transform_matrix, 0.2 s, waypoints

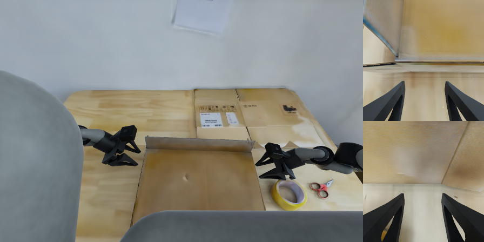R 380 -230 49, 2 69 -72, 100 -2 1, 45. L 392 208 110, -2 -70 -72, -100 3 0, 46. Base. Camera 66 62 632, 69 -1 -72, 0 -100 1
right matrix: 0.013 1.000 0.020 0.380 0.725 -0.024 0.689 -0.230 0.689 0.006 -0.725 0.049; gripper: 0.045
left matrix: -0.020 -1.000 -0.020 0.392 -0.715 0.029 -0.699 0.208 0.699 0.000 -0.715 0.110; gripper: 0.046
base: 0.000 0.000 0.000

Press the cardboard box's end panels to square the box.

right matrix: 0.002 1.000 0.024 0.380 0.718 -0.018 0.696 -0.219 0.696 0.016 -0.718 0.041
left matrix: -0.018 -1.000 -0.022 0.388 -0.712 0.029 -0.702 0.198 0.702 0.003 -0.712 0.110
